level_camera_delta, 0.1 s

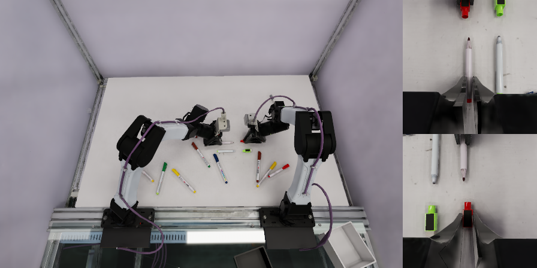R 188 940 511, -84 55 -2, -2 0 100, 13. L 71 941 503, 83 56 1, 3 -2 -100, 8. Camera 960, -1 87 50, 100 2 0

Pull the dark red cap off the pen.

R501503494498501500487 L501500502500502499492
